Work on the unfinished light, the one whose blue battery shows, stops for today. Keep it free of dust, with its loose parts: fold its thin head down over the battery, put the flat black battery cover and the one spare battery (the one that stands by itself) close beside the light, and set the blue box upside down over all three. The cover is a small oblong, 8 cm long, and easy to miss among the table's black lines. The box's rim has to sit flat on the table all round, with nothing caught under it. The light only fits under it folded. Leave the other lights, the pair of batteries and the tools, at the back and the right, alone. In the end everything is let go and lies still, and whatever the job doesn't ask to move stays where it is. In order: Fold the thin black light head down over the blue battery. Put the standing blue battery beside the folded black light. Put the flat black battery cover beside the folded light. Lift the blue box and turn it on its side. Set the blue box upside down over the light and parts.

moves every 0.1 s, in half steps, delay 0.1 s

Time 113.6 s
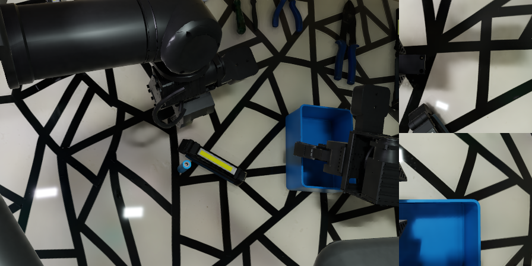C572 R597685289501595531600500496042e674616244 L527688304502599514538513408021e458597277

L531500442509538504490
L533502441509538504490
L531502442508536503490
L530502440508536503490e529480513
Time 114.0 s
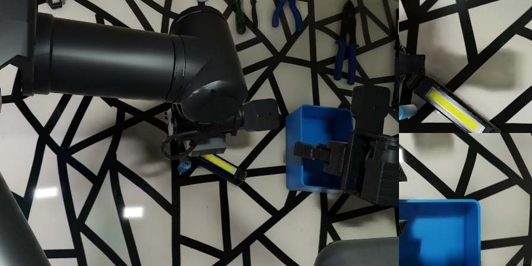C572 R597685289501595531600500496042e674616244 L535688292505598520512519403021e462594279

L532502439508538503490e537474515
L530500443509538504490
L531500442508538503490
L532502444508538503490
